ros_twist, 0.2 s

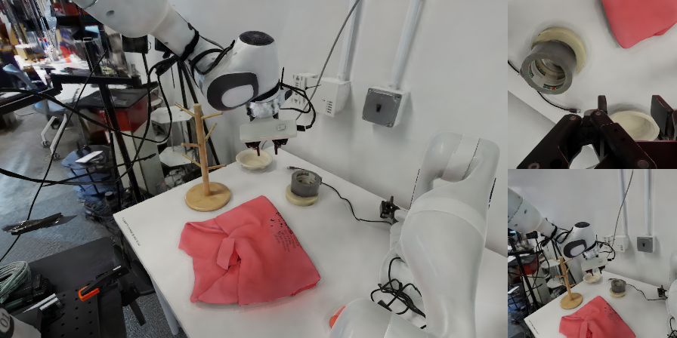R 678 173 222, 27 25 -93, -85 51 -10, 47. Camera 292 -408 598, 43 73 -53, 86 -50 0

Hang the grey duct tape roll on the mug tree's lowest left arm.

twist: {linear: {x: 0.095, y: -0.003, z: -0.092}, angular: {x: 0.05, y: 0.10, z: -0.15}}
gripper: {position: 0.048}
